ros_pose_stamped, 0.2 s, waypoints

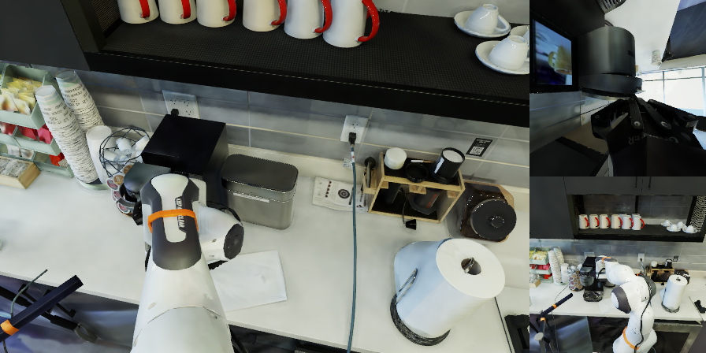R 518 430 344, 36 87 -35, -92 40 3, 0. Camera 94 3 1029, 63 16 -76, 25 -97 1
pose: {position: {x: 0.5178, y: 0.4296, z: 0.3438}, orientation: {x: -0.442, y: 0.691, z: 0.326, w: 0.470}}
gripper: {position: 0.0000}

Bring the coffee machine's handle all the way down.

pose: {position: {x: 0.5173, y: 0.4307, z: 0.3170}, orientation: {x: -0.451, y: 0.696, z: 0.306, w: 0.468}}
gripper: {position: 0.0003}
